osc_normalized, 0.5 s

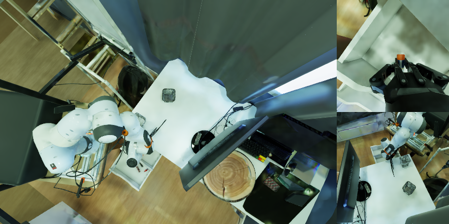R 324 3 -120, -5 21 -98, 97 26 0, 26. Camera 543 128 1143, -2 16 -99, 99 13 0

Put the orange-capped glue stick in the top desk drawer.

[0.003, 0.004, -0.003, 0.000, 0.000, 0.000, 0.99]
